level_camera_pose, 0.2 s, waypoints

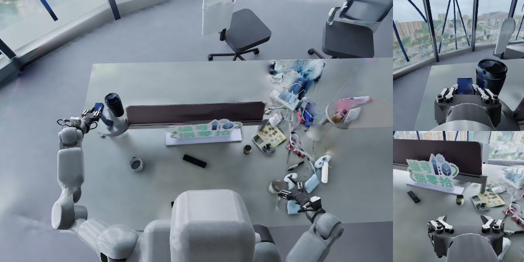R 449 1177 291, -32 59 74, 92 0 39, 89. L -540 1131 693, 10 45 89, 99 0 -11, 35. Camera 1394, 1 90 44, 100 -1 0
R612794323468559574592500539089 L365783423510545589599500489035

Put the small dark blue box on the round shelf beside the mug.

L366790427510545589599500489025
